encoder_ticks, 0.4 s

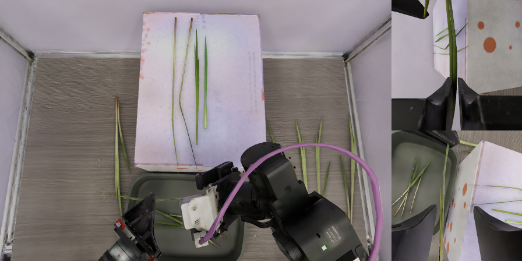R joints 31 99 116 -73 -41 -63, 288 -27 318, 2 79 -62, 95 18 25, 52. L joints -48 53 45 -6 -2 75, 264 78 284, 68 -68 -26, -36 0 -93, 5. Camera 298 -5 851, 21 -2 -98, -1 -100 2
2397,3170,3364,1221,1581,1335,52,1506,2655,2558,1977,2021,2900,5

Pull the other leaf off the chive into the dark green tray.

2406,3144,3338,1235,1561,1348,52,1506,2655,2558,1985,2020,2900,3
